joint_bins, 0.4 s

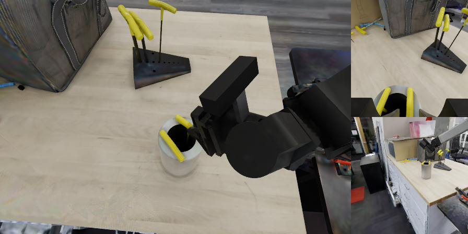R joints 26 107 78 -22 50 46, 449 99 190, 70 -51 -50, -61 -80 -3, 32. Camera 483 277 574, 3 -46 -89, -100 -7 1

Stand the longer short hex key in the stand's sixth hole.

128 128 128 128 128 128 115
